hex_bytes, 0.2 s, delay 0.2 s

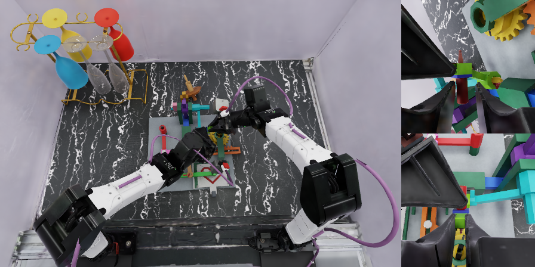R 46 705 301, -92 38 -1, -4 -6 100, 12. L 19 721 287, 56 57 60, -36 82 -44, 26. Camera 839, 1 93 37, 100 -1 0

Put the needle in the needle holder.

800800800800800800FFF8307F57157A884F791B56
